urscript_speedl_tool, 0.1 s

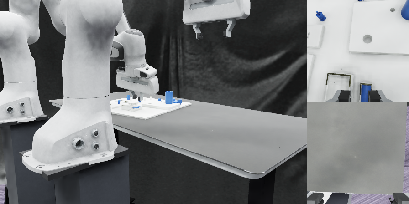R 172 -64 750, 0 100 0, 70 0 -71, 78. L -70 175 1088, 3 96 27, 85 12 -52, 19. Camera 235, 0 18 98, 100 0 0

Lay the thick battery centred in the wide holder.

speedl(in_tool([0.000, 0.000, 0.000, 0.00, 0.00, 0.00]), a=5) # right
rq_move(1) # right
speedl(in_tool([0.065, 0.034, -0.019, -0.12, -0.61, -0.23]), a=5) # left
rq_move(98) # left
